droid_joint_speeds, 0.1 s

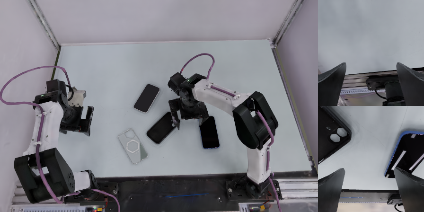R joints 38 114 86 -60 3 29, 264 -80 58, 6 -2 -100, 18 -98 3, 88. L joints 14 77 58 -61 4 21, 212 364 115, 19 -3 -98, -12 -99 1, 88. Camera -158 31 972, 48 1 -87, -1 -100 -2

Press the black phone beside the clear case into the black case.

[-0.24, -0.03, -0.05, -0.02, -0.01, -0.13, 0.00, 0.00, 0.00, 0.00, 0.00, 0.00, 0.00, 0.00]
